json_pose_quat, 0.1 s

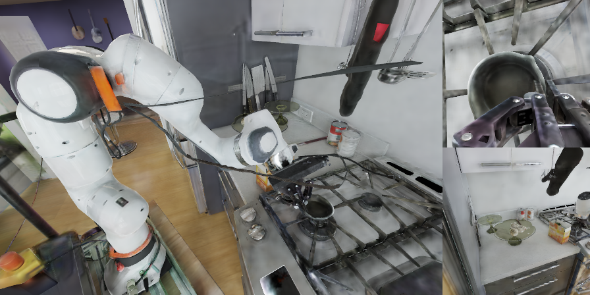R 450 -342 75, 4 -55 -84, -81 47 -35, 8. Camera 50 -480 589, 50 66 -56, 75 -65 -10
{"arm": {"position": [0.450, -0.342, 0.075], "rotation": [0.110, 0.439, -0.851, 0.264], "gripper": 0.008}}

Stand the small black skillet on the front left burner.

{"arm": {"position": [0.455, -0.351, 0.072], "rotation": [0.113, 0.433, -0.854, 0.266], "gripper": 0.000}}
